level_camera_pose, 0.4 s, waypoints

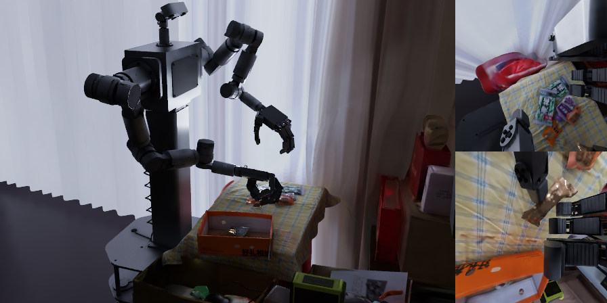R 145 846 1735, 4 97 -24, -77 19 61, 19, tips -59 -74 130, -66 -110 132, -33 -103 109, -6 -90 64. L 192 702 2026, -28 95 13, 93 30 -22, 99, tips -59 60 142, -82 170 130, -61 197 128, -11 105 32. Camera 897, 0 34 94, 100 0 0
R536711684504597476423519561019t500500500i500500500m500500500r500500500 L548675757472595513593530478099t500500500i500500500m500500500r500500500

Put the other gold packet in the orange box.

R521694660503597478409512540016t500501501 L548675756472595513593530478100t500501500i500499500
